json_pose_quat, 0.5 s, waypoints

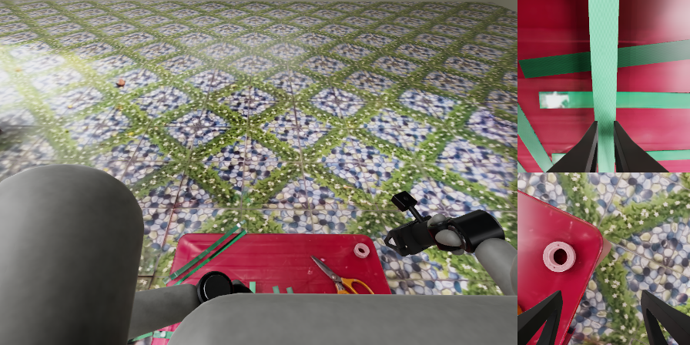R 425 -317 103, 40 17 -90, 41 -91 1, 65. L 216 78 35, -1 1 -100, -1 100 1, 12. Base. Camera 63 60 733, 69 1 -72, 1 -100 0
{"right": {"position": [0.425, -0.317, 0.103], "rotation": [0.044, -0.952, -0.208, -0.219], "gripper": 0.065}, "left": {"position": [0.216, 0.078, 0.035], "rotation": [0.004, 0.007, -1.000, -0.005], "gripper": 0.012}, "base": [0.000, 0.000, 0.000]}

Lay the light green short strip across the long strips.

{"right": {"position": [0.425, -0.318, 0.104], "rotation": [0.042, -0.952, -0.208, -0.222], "gripper": 0.066}, "left": {"position": [0.219, 0.086, 0.020], "gripper": 0.009}}
